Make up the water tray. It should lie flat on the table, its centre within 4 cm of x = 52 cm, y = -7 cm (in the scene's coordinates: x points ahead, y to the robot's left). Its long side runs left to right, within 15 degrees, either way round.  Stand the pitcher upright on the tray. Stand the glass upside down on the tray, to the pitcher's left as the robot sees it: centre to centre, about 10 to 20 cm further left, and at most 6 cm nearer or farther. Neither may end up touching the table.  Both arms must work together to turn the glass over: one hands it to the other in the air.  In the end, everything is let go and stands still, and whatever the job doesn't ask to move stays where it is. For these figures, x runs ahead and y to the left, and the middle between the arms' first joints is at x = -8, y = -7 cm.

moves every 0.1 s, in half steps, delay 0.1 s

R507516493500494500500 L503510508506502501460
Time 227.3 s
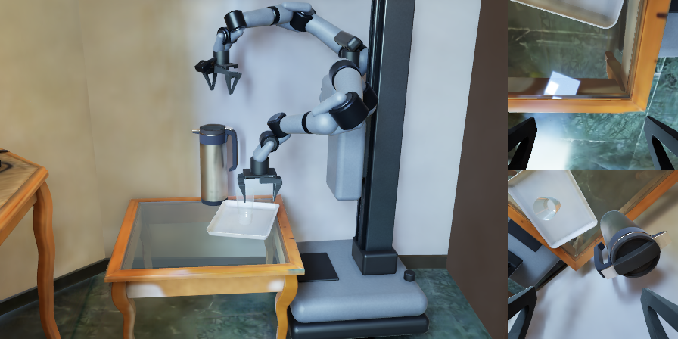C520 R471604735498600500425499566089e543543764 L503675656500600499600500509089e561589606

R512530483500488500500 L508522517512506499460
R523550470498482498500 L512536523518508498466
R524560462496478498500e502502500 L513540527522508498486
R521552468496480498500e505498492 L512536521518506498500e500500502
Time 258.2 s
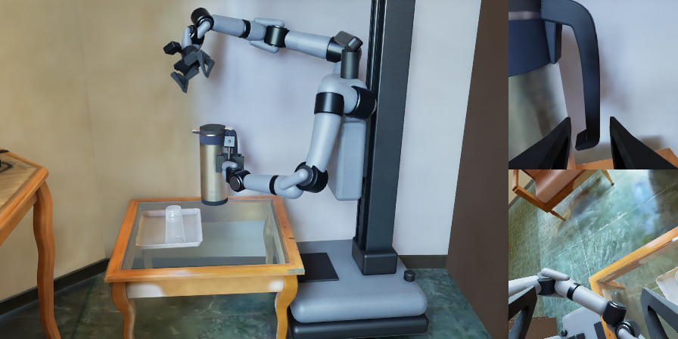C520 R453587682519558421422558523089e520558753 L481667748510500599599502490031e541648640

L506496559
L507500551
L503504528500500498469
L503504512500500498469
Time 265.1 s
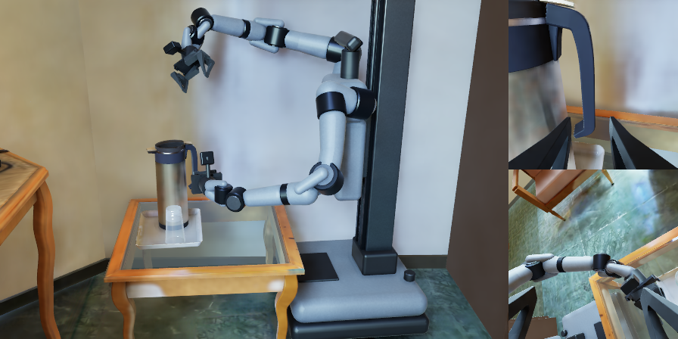C520 R453587682519558421422558523089e520558753 L454664694470499595595502530031e552641621

L520436414496498498540
L520450434498500498540
L515460447498500500527
L509480473498500500516
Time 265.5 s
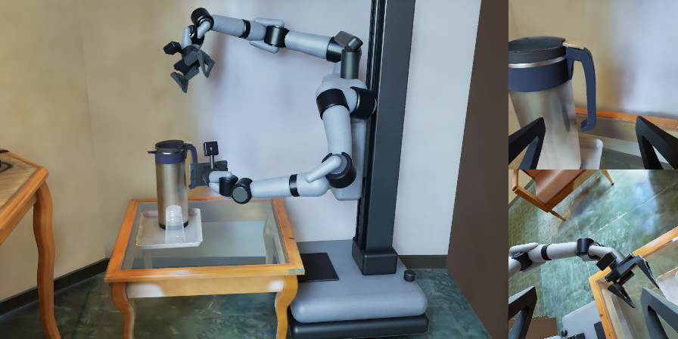C520 R453587682519558421422558523089e520558753 L458652680469500595595501531079e558631611

L505492490498502500506
hold
hold
L498496500
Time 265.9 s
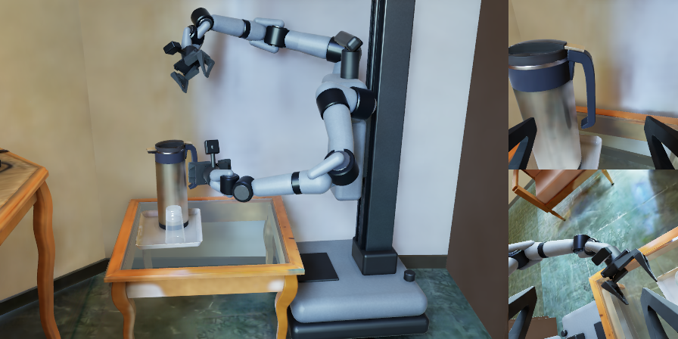C520 R453587682519558421422558523089e520558753 L459651678470501595595502530089e559629609

hold
hold
hold
hold
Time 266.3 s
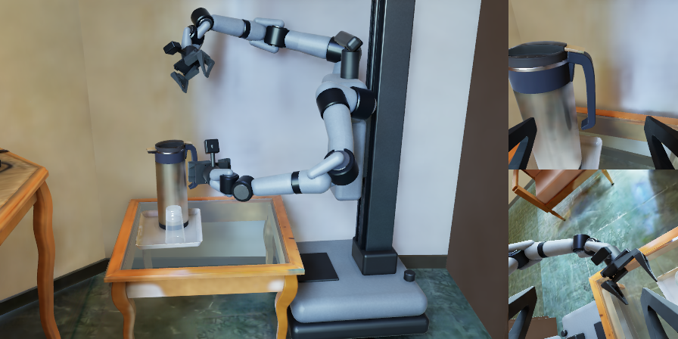C520 R453587682519558421422558523089e520558753 L459650678470500595595502530089e559629609

hold
hold
hold
hold
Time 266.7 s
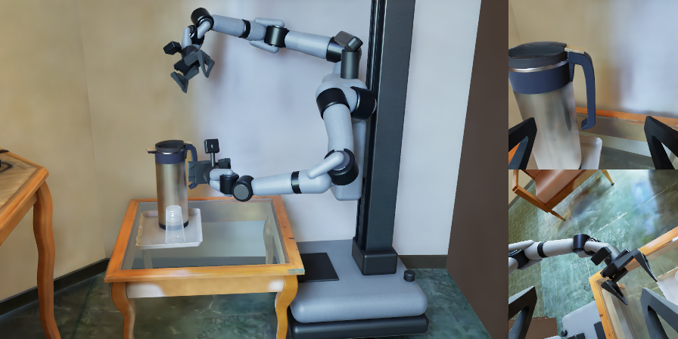C520 R453587682519558421422558523089e520558753 L459650678470500595595502530089e559629609

hold
hold
hold
hold
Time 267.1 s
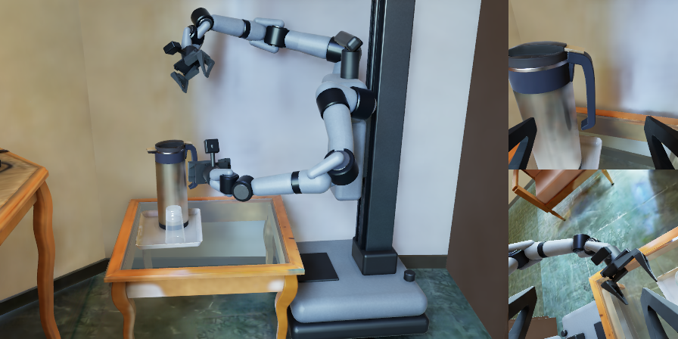C520 R453587682519558421422558523089e520558753 L459650678470500595595502530089e559629609

hold
hold
hold
hold
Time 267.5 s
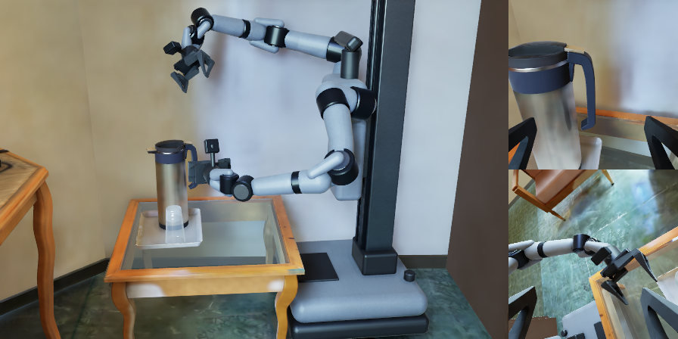C520 R453587682519558421422558523089e520558753 L459650678470500595595502530089e559629609

done
